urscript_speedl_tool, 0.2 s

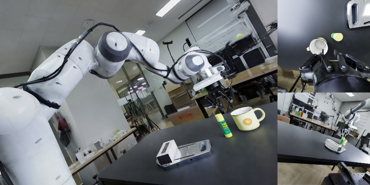R 383 220 744, 5 100 -5, -74 7 67, 43. Camera 339, 3 -6 100, 90 44 0

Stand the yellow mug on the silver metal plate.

speedl(in_tool([0.004, -0.008, 0.028, 0.00, 0.00, 0.00]), a=5)
rq_move(127)
